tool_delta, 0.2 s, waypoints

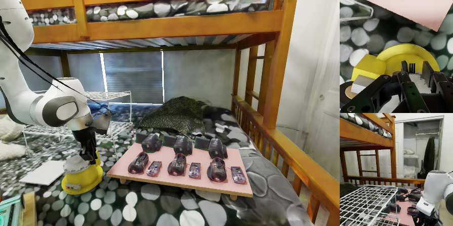R -327 387 613, 4 99 16, 16 16 -97, 27. Camera 509, -1 30 95, 100 2 0

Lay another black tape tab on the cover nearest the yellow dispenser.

R503500504501500498499
